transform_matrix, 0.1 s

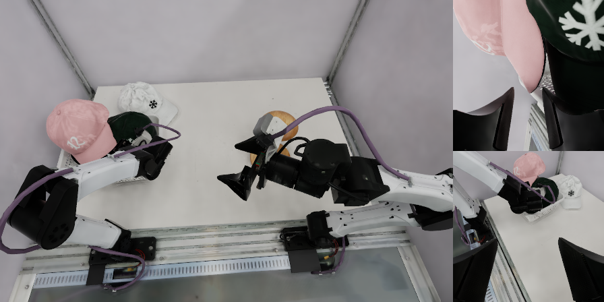R 94 -38 368, 49 87 -9, 87 -49 0, 87. L 246 352 150, 54 81 -24, 14 -36 -92, 37. Camera -190 -9 841, 55 -3 -84, -7 -100 0
right matrix: 0.043 0.869 0.492 0.094 0.079 -0.494 0.866 -0.038 0.996 0.001 -0.090 0.368; gripper: 0.087
left matrix: 0.830 0.140 0.540 0.246 -0.464 -0.364 0.808 0.352 0.309 -0.921 -0.237 0.150; gripper: 0.037

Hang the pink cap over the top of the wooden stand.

right matrix: 0.044 0.869 0.493 0.094 0.078 -0.495 0.865 -0.038 0.996 0.001 -0.090 0.367
left matrix: 0.828 0.128 0.546 0.258 -0.491 -0.307 0.816 0.371 0.272 -0.943 -0.191 0.157; gripper: 0.038
